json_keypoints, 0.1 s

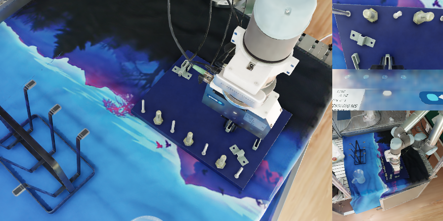R 318 281 31, 0 -1 -100, 14 -99 1, 9. Camera 704 390 725, -39 -30 -87, -68 73 5
{"arm": {"points": [317.7, 282.0, 151.3, 316.2, 295.8, 31.2, 320.2, 266.7, 31.4]}}

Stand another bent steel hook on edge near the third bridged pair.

{"arm": {"points": [317.5, 282.1, 162.4, 316.5, 293.0, 42.3, 319.8, 269.4, 42.5]}}
